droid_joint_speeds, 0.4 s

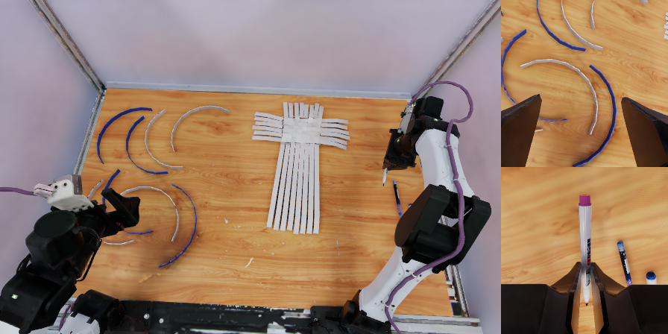R joints -19 121 100 -52 1 -1, 420 -449 72, 27 -10 -96, -32 -95 1, 9. L joints -16 34 39 -32 -16 -27, 240 265 211, 89 2 -46, 17 -94 28, 87. Camera 49 -48 855, 41 1 -91, 2 -100 0

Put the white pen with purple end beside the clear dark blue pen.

[-0.29, 0.25, 0.29, -0.10, -0.22, -0.62, 1.00, 0.00, 0.00, 0.00, 0.00, 0.00, 0.00, 0.00]
